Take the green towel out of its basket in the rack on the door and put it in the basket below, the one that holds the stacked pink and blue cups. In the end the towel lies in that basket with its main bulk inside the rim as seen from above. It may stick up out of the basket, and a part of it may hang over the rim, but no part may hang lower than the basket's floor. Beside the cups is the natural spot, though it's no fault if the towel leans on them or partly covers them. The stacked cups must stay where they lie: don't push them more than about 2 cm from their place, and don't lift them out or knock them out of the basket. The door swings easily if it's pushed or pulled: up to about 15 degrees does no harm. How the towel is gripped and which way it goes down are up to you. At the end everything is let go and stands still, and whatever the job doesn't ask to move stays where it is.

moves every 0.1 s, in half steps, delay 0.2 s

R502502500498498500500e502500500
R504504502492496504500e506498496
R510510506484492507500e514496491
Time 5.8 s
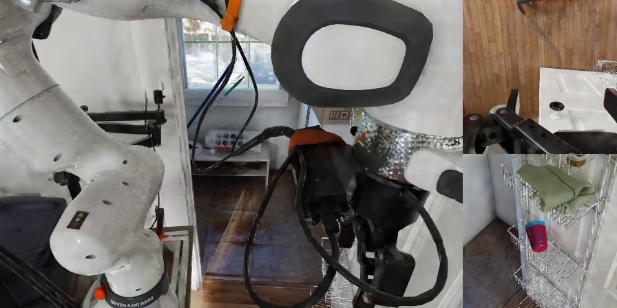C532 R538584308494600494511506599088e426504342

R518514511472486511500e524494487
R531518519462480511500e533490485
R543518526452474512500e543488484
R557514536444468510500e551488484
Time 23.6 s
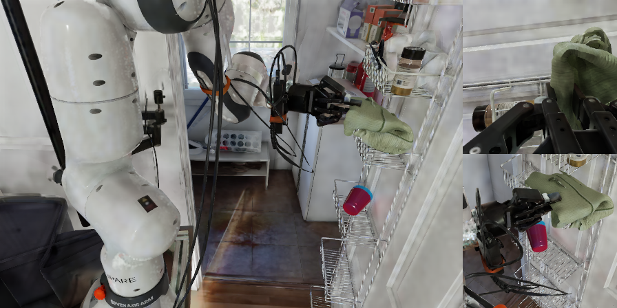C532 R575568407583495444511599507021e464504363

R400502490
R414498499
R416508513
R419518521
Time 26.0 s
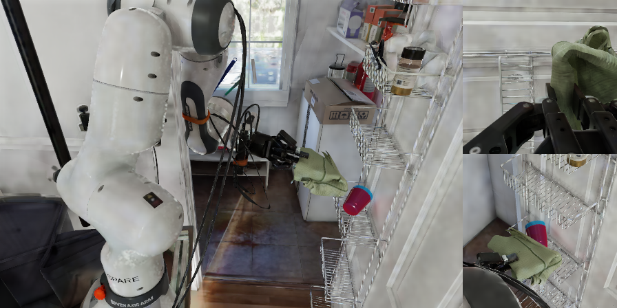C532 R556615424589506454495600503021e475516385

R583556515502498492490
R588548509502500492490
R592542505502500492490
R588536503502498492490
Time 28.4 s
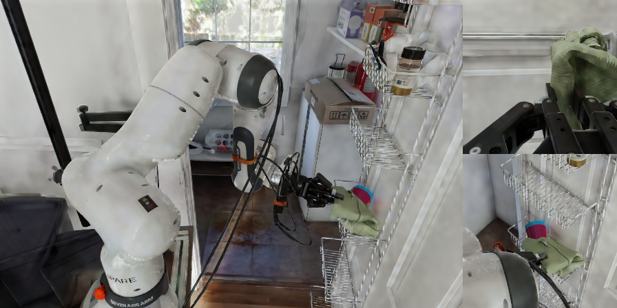C532 R588651422589506454494600503021e497544399

R506530502502498494490
R506530502502498494490
R506530502502498494490
R506530502502498494490
R506530502502498494490
R504530502502498494490
R504530500502498494514
R504530500502498494514
R504530500502498494514
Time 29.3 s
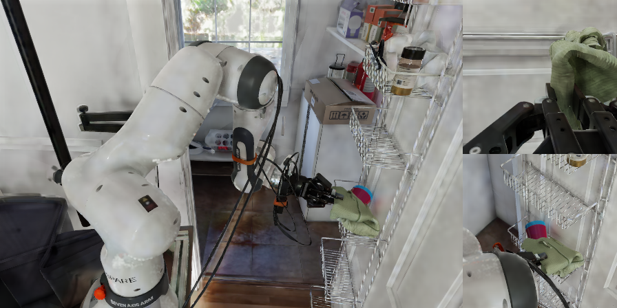C532 R587652422589506454495600502021e497545400

R506526502502498494508
R506520500
R504516496
R504514494
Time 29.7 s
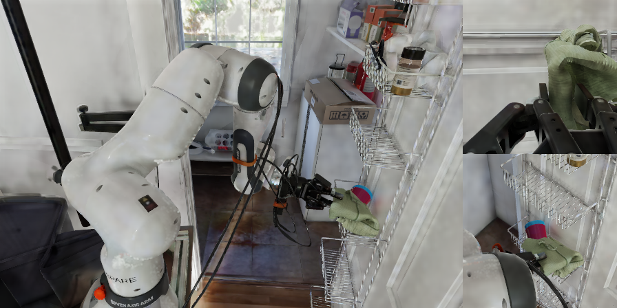C532 R588653423589506455495600503035e497546400

R504512494
R504512494
R504512494
R504512494
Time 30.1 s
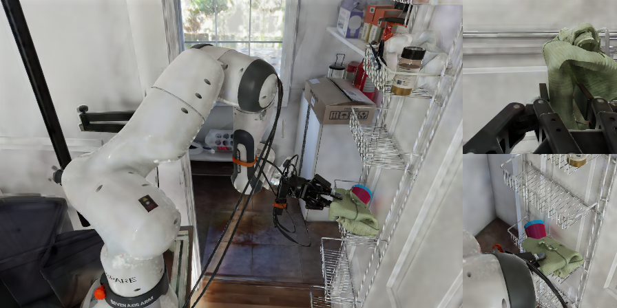C532 R588654423589506455495600504035e497546401

R486510503
R468510511
R447508522
R429504531
R437496526498500492500
R439488522498500492500
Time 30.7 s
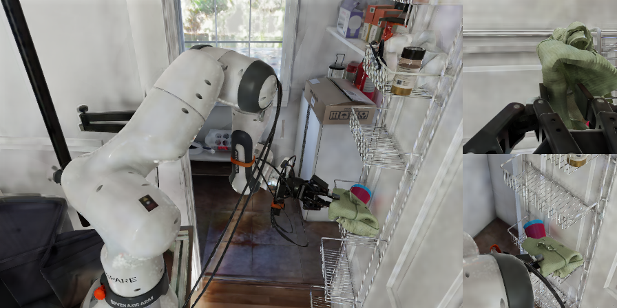C532 R585656425589507455494600504035e497547401

R447486518498500492500
R450486514498502492500
R456484510498502490500
R460484507498502490500
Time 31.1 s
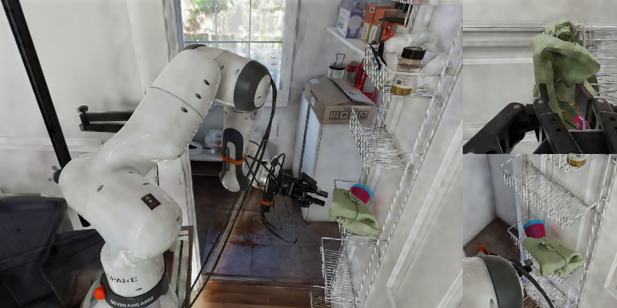C532 R577657430589508456494600504035e494547404

R464486505498502490500
R466486503498502492500
R466486503498502492500
R468484503498502492500
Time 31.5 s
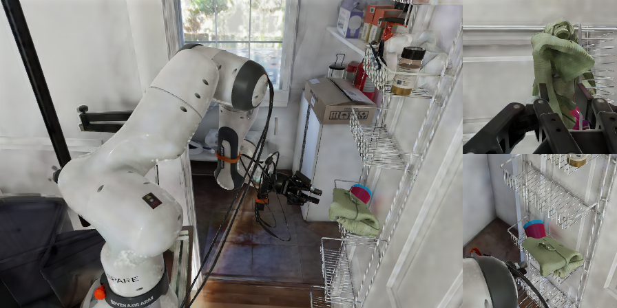C532 R573656431589507456494600504035e492547405

R468484505498502492500
R472484503498502492500
R476484501498502490500
R482484499498502490500
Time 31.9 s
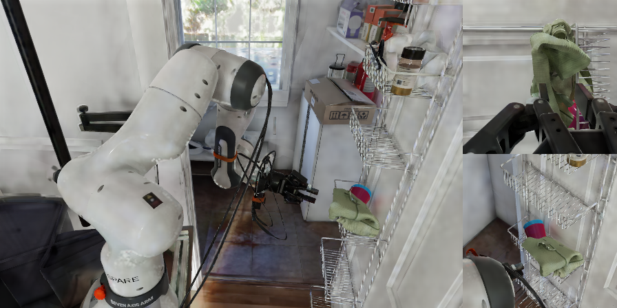C532 R571656433589507456494600504035e492547405

R484486497498502492500
R486486497498502492500
R486486497498502492500
R486488499500500492500
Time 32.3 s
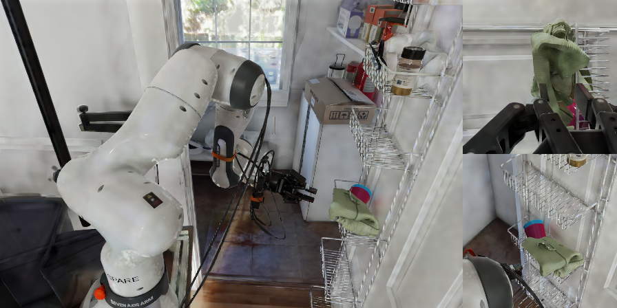C532 R570656433589507455494600504035e491547406

R490494498
R494496498
hold
R504498496
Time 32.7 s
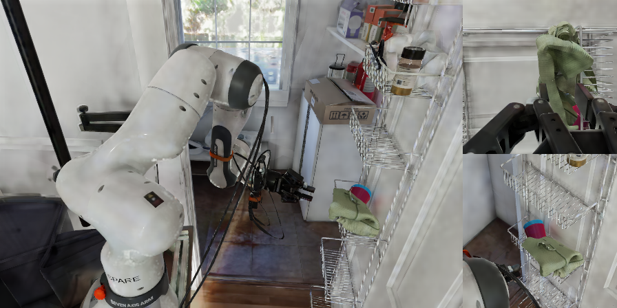C532 R568655433589504455498600503035e490548406

R504500498
R504500498
hold
hold
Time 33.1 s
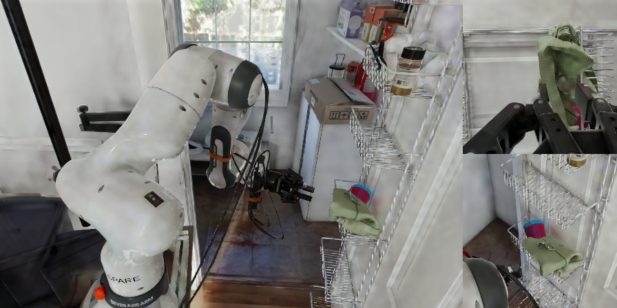C532 R568654433589503455498600503035e490548407

hold
hold
hold
hold
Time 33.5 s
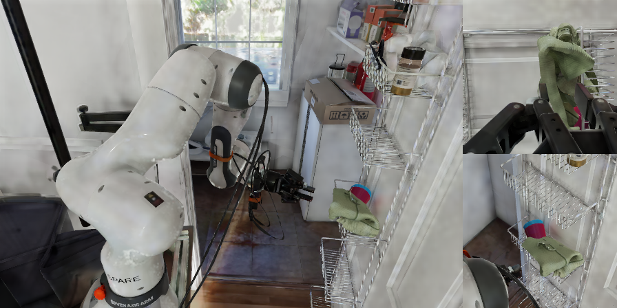C532 R568654432589503455498600503035e490548407

hold
hold
hold
hold
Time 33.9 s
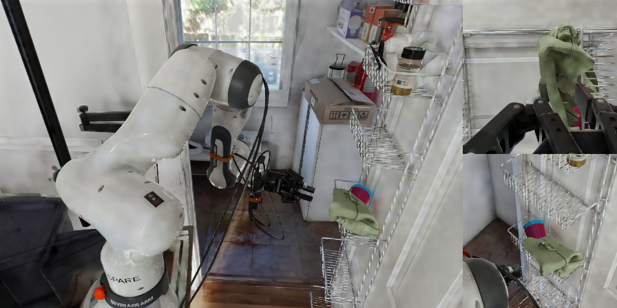C532 R568654432589503455498600503035e490548407

done
